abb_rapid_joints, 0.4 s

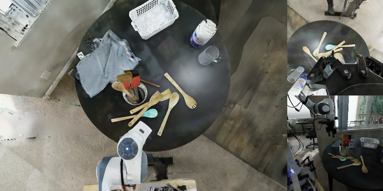R joints -2 -13 1 -142 -3 129 -1, 447 -18 354, -2 -5 -100, -5 100 -5, 62. Camera 578 -54 1390, 7 -1 -100, -5 -100 0
MoveAbsJ [-1.5,-12.9,0.7,-142.0,-3.4,129.3,-1.0], vmax, fine, tool0;
g_MoveTo 62.3;

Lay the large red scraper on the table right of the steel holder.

MoveAbsJ [-1.5,-3.6,-0.6,-138.2,0.6,140.2,-5.9], vmax, fine, tool0;
g_MoveTo 56.9;
